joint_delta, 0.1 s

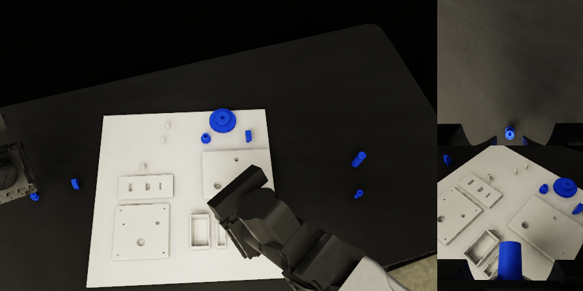R joints 30 76 46 -16 5 3, 297 -92 90, 64 28 -71, 42 -91 2, 30. L joints 6 129 108 -42 0 1, 502 301 44, 45 4 -89, 8 -100 0, 33. Camera 146 -5 777, 42 -12 -90, -29 -96 0

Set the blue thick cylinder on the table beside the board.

R447587594499232250488 L496437537419536535524
